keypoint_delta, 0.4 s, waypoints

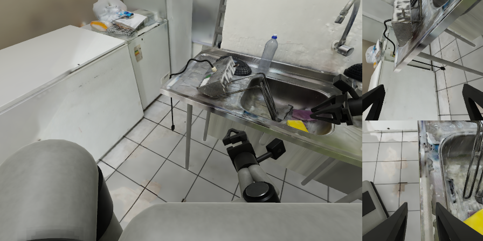R 458 427 440, -64 65 40, 54 2 84, 32. L 179 468 348, 3 33 94, 46 83 -30, 89. Base. Camera 573, 0 73 69, 100 0 0

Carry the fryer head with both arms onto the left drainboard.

R500500500502500504498500496 B514498520
